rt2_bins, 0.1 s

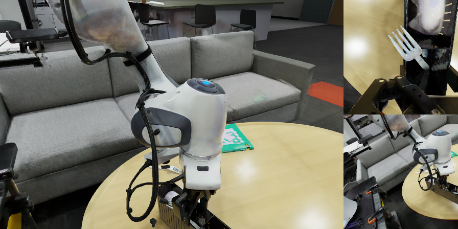R 604 -99 110, -1 1 -100, 95 30 -1, 60. Camera 391 -423 601, 37 80 -48, 91 -42 0

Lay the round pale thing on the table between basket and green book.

0 127 128 127 128 128 128 1
